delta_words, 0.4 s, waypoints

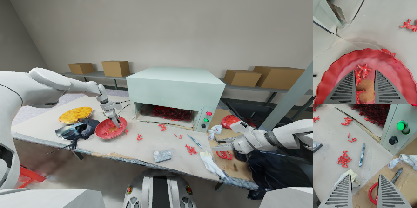R 382 496 346, -33 82 46, 81 0 58, 72. L -336 548 590, 20 98 6, 29 0 -96, 52. Base. Camera 594, 0 50 87, 100 0 0

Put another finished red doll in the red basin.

R right 0 close 1 L right 44 up 43 near 25 tipnear 1 cw 13 tipleft 11 open 2 B500500500
